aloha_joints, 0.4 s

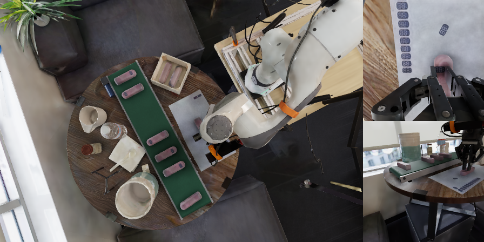R joints 6 -20 10 -143 5 123 103, 403 122 41, -2 2 -100, 100 2 -2, 16. Camera 510 96 963, -3 -7 -100, -89 45 0
[0.105, -0.356, 0.176, -2.503, 0.082, 2.142, 1.792, 0.19]

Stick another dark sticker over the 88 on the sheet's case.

[0.081, -0.356, 0.198, -2.481, 0.061, 2.135, 1.792, 0.00]
